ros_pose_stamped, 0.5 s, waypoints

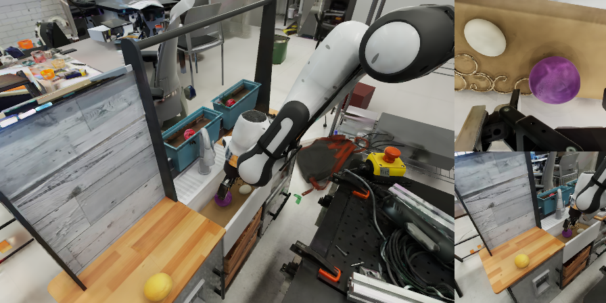R 674 -14 -27, 21 10 -97, -22 97 5, 88. Camera 299 471 686, 46 -60 -65, -79 -61 0
pose: {position: {x: 0.6741, y: -0.0139, z: -0.0269}, orientation: {x: -0.106, y: 0.988, z: 0.037, w: 0.110}}
gripper: {position: 0.0884}

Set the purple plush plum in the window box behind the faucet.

pose: {position: {x: 0.6884, y: -0.0101, z: -0.0766}, orientation: {x: -0.109, y: 0.987, z: 0.034, w: 0.111}}
gripper: {position: 0.0890}
